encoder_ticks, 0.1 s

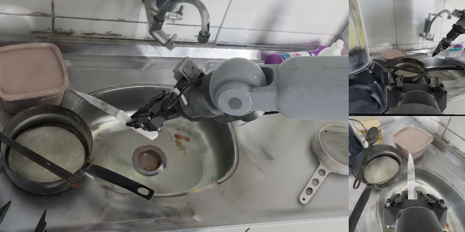R joints 30 58 -86 99 99 -29 14, 521 59 232, 33 47 -82, 83 -55 2, 23. L joints 124 -67 -54 -130 -24 0 18, 305 265 269, 90 -30 -31, -31 -95 0, 62. Camera -2 203 976, 56 -26 -78, -15 -97 21
2391,2704,1074,3178,3170,1713,2207,23,3457,1285,1435,564,1777,2046,2250,62

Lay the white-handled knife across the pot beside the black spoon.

2424,2849,1080,3124,3330,1688,2299,0,3457,1285,1435,564,1777,2046,2250,62
